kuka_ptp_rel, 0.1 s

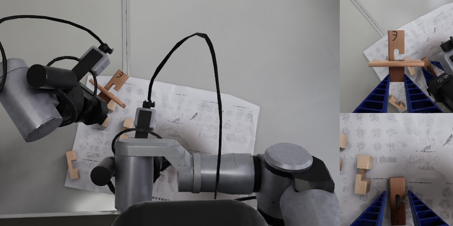R joints -52 -9 72 -93 -24 93 6, 283 39 21, 33 -5 -94, -15 -99 0, 42. L joints -43 57 -38 -116 64 78 71, 371 134 149, 21 -31 -93, -63 -77 11, 27. Camera 143 -8 1129, 20 -1 -98, -3 -100 0

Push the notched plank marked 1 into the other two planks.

R: PTP_REL {A1 -0.20, A2 0.01, A3 0.33, A4 0.31, A5 -0.22, A6 -0.39, A7 0.25}
R: GRIP(37.9)
L: GRIP(0.0)
